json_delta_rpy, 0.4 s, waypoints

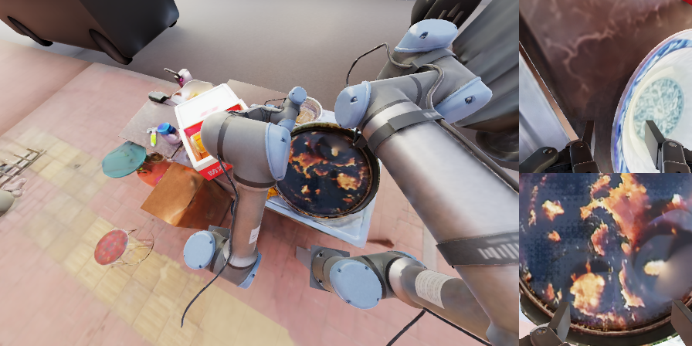R 475 -239 285, 0 0 -100, 100 -2 0, 87. L 753 84 40, 30 37 -88, 56 68 47, 46. Camera 82 2 767, 38 15 -91, 17 -98 -9

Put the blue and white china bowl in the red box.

{"right": {"position": {"x": 0.1, "y": 0.1, "z": -0.2}, "rotation": {"roll": -0.1, "pitch": 0.0, "yaw": 0.0}, "grip": 0.99}, "left": {"position": {"x": 0.1, "y": -0.1, "z": -0.2}, "rotation": {"roll": 0.0, "pitch": -0.1, "yaw": 0.0}, "grip": 0.07}}
